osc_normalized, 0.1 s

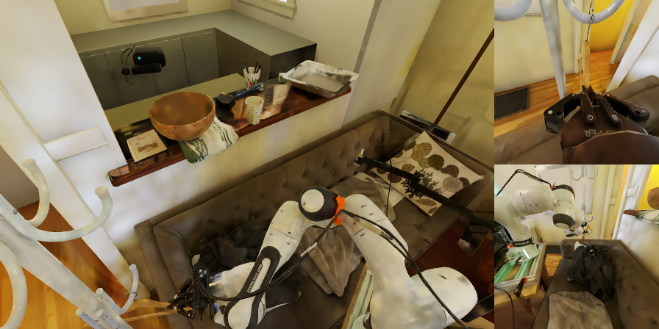R 610 302 85, 66 64 -39, 70 -71 0, 12. Camera 222 404 1045, 41 -60 -69, -82 -57 0

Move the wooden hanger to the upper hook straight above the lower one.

[-0.044, -0.042, 0.010, 0.000, 0.000, 0.000, 1.00]
